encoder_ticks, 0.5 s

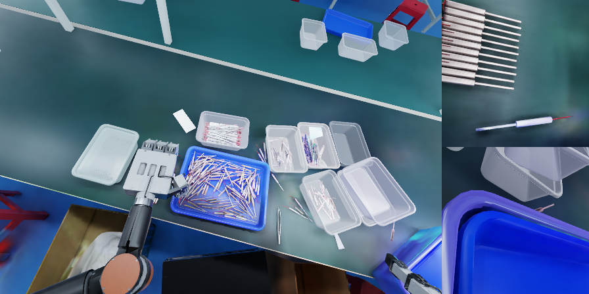R joints 82 -77 20 99 -109 -129 -70, 226 -482 144, 57 -2 -82, -1 100 -4, 142, tips -102 -34 150, -164 -200 127, -135 -219 125, -105 -237 123. L joints -130 -89 -9 76 -140 65 -83, 508 152 54, -8 12 -99, 93 37 -3, 68, tips -101 56 141, -115 140 143, -86 154 141, -56 165 137. Camera 348 62 631, 41 -12 -90, -9 -99 10
2976,1167,2276,3170,813,586,1246,142,-102,-34,150,-164,-200,127,-135,-219,125,-105,-237,123,568,1038,1950,2914,453,2788,1104,68,-101,56,141,-115,140,143,-86,154,141,-56,165,137

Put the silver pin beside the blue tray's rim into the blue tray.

2976,1167,2276,3170,813,586,1246,142,-102,-34,150,-164,-200,127,-135,-219,125,-105,-237,123,544,978,1935,2981,299,2929,1297,122,-103,44,145,-139,178,140,-109,193,140,-78,205,138
